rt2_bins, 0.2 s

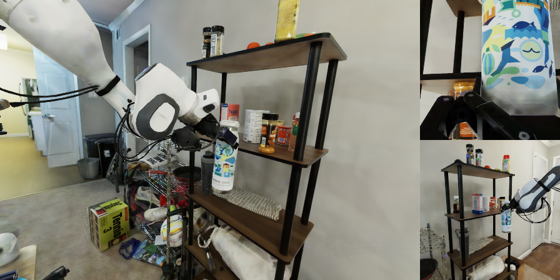R 667 -83 27, 80 -10 -59, 13 99 0, 78. Camera 217 -462 167, 67 71 -22, 73 -68 4

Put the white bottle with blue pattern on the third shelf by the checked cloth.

0 129 124 108 129 130 127 147
